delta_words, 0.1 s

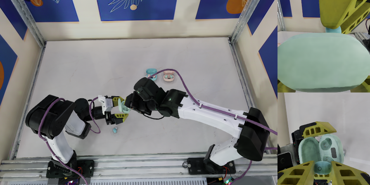R -49 771 396, -61 71 34, 74 67 -6, 20. L -72 827 404, 98 1 18, 18 -1 -98, 58. Camera 959, -1 86 51, 100 2 0

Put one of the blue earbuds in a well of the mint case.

R left 5 down 6 near 1 tipaway 0 close 3 L right 0 tipaway 0 close 9
